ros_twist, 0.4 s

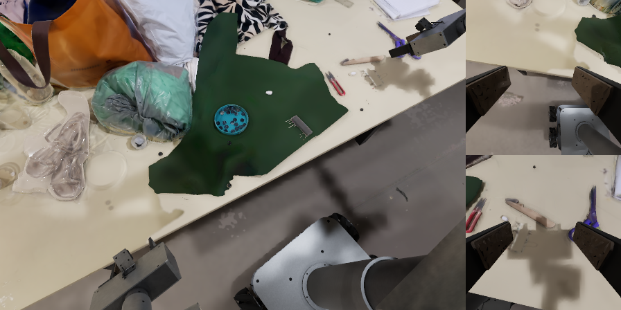R 488 -524 103, 55 2 -83, 5 -100 0, 78. L 438 436 104, 58 -1 -82, 0 -100 1, 78. Base. Camera 270 298 750, 33 -25 -91, -60 -80 0

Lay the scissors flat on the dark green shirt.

right_twist: {linear: {x: 0.081, y: -0.168, z: -0.108}, angular: {x: -0.02, y: 0.56, z: -0.27}}
right_gripper: {position: 0.078}
left_twist: {linear: {x: 0.000, y: 0.000, z: 0.000}, angular: {x: 0.00, y: 0.00, z: 0.00}}
left_gripper: {position: 0.078}
cmd_vel: {linear: {x: 0.000, y: 0.000}, angular: {z: 0.000}}
